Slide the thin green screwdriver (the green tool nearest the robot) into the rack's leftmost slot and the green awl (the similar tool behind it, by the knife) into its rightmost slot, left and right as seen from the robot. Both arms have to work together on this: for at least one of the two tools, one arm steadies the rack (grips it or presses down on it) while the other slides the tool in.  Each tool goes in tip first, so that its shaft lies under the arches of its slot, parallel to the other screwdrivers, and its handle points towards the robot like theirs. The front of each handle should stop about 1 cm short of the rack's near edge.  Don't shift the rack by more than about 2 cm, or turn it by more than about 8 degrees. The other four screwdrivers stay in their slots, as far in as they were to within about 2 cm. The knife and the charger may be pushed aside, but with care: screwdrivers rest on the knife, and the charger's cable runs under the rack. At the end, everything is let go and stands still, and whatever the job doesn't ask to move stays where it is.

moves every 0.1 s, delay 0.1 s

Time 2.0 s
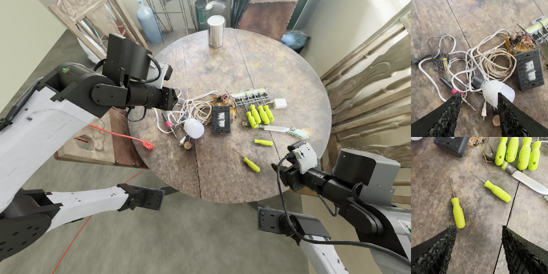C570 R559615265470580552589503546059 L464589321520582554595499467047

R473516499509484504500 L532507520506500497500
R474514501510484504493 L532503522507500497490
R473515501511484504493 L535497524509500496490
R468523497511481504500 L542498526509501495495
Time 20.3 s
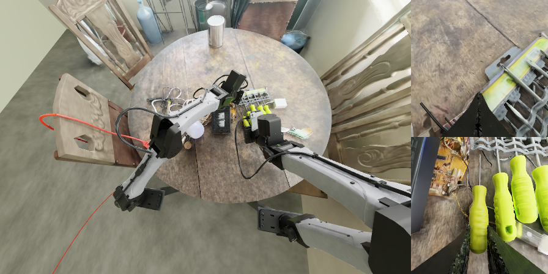C570 R542637311486574566598500521021 L532637362536569563587500450000

R498497506 L496508497498499502500
R498496506 L496508497498499502500
R498496506 L496508497498500502500
R499496506 L496508497498500502500
R499496505 L496508497498500502500
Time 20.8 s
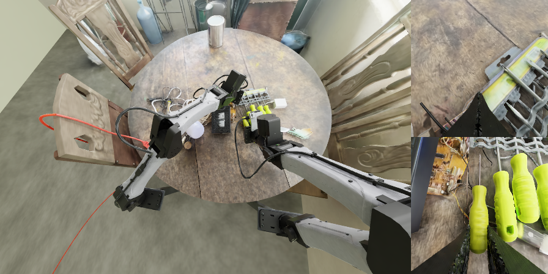C570 R542638311486574566598500521021 L532637362536569563587500450000

R499498503 L496508497498500502500
L496508497498500502500
L496508497498500502500
L496508497498499502500
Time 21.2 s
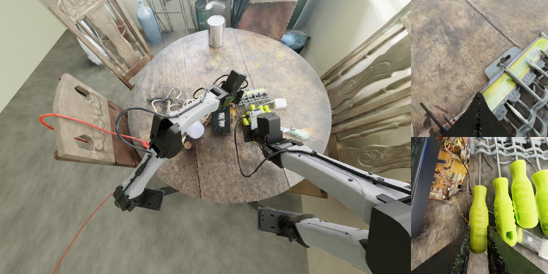C570 R542637312486573567598500521021 L532637362536569563587500450000

L496508497498499502500
L496508497498499502500
R499500502 L496508497498500502500
R499500505 L496508497498500502500
R498499509500501500490 L496508497498500502500
R497500511 L496508497498500502500
R497500512501501500490 L496508497498500502500
